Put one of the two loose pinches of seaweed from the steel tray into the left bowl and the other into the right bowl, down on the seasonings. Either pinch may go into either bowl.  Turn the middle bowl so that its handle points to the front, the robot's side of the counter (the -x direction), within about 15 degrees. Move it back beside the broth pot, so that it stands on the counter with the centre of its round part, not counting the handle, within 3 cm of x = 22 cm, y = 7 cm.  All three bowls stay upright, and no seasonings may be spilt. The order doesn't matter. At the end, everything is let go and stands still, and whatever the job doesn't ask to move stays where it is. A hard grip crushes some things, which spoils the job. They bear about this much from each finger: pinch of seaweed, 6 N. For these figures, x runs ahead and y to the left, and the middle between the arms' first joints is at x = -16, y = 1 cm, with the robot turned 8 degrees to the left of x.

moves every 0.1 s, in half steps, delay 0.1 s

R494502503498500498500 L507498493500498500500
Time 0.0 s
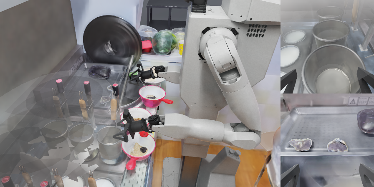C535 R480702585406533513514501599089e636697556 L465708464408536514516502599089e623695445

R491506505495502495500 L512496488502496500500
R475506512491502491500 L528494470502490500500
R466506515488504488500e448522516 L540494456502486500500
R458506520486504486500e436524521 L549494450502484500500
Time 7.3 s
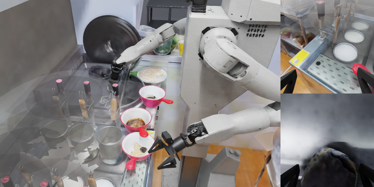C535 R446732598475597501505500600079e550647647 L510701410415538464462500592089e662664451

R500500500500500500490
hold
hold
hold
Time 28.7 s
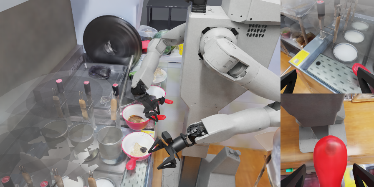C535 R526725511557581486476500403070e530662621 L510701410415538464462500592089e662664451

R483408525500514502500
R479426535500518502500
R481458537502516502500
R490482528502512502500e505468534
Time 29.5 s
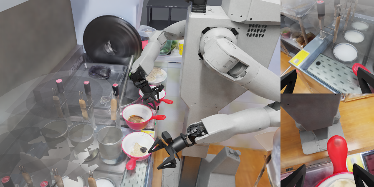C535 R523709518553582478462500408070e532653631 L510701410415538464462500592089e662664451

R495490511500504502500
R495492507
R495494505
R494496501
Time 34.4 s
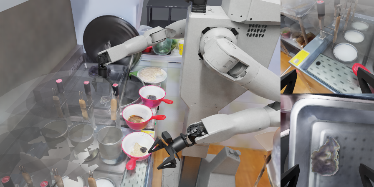C535 R435715562498594466400500506089e530649632 L510701410415538464462500592089e662664451

R506524497
R506518497
R506512499
R506508499
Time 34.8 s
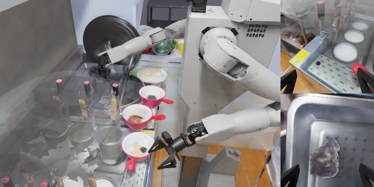C535 R435717561498594466400500506089e530650632 L510701410415538464462500592089e662664451

R506508499
R504508499
R504504499
hold
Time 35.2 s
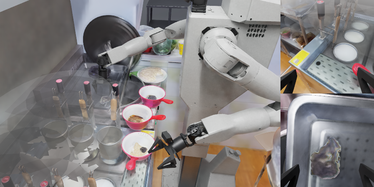C535 R436718561499594466400501506089e531650632 L510701410415538464462500592089e662664451

hold
hold
R500506502500502500490
R503512504500502502490
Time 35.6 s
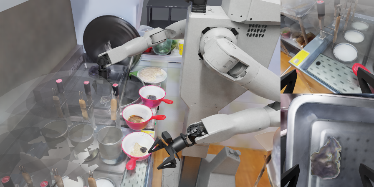C535 R436718561498594466400500506085e531650632 L510701410415538464462500592089e662664451

R507520503498500500494
R509524507
R507524505
R503522506
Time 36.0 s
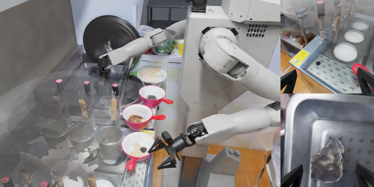C535 R437722562498594466400500505079e532652632 L510701410415538464462500592089e662664451

R503520504
R502520502
R504518501
R504516497
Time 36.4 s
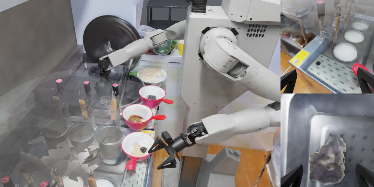C535 R437725563498594466400500506079e532653631 L510701410415538464462500592089e662664451

R502514498
R500514498
R500514498
R500514498
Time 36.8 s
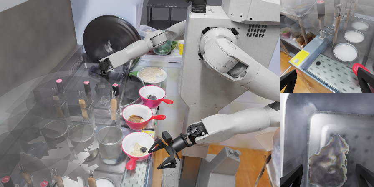C535 R437728563498594465400500506079e533654631 L510701410415538464462500592089e662664451

R500510498
R502504498
hold
hold
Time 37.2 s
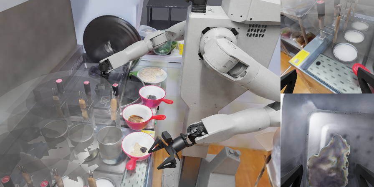C535 R437729563498594465400500506079e532655630 L510701410415538464462500592089e662664451

hold
R498508502
R497518505
R496524503
R498524500
R497520496
R496514499
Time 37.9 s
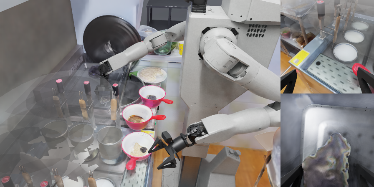C535 R436733564498594465400500506079e532655629 L510701410415538464462500592089e662664451

R498506498500500502479
R498504498500500502479
R498506500500502502489
R500506502
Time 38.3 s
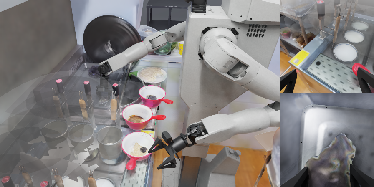C535 R436733563498594465400500506058e532656628 L510701410415538464462500592089e662664451

R500504500
R500504500
R500496500502500502500
R500488500
R500464502
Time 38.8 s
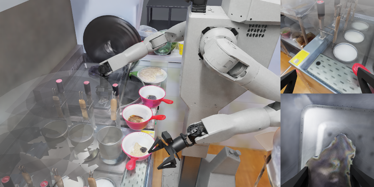C535 R436733563497594466400499506058e532655629 L510701410415538464462500592089e662664451

R500442500
R496424503
R489412506
R490438503
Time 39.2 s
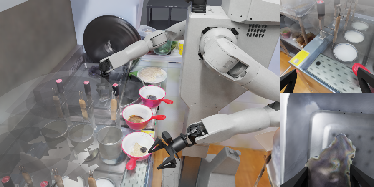C535 R437724563498594467400500506058e532653631 L510701410415538464462500592089e662664451

R494470503
R498490500
R504498499
R500494498
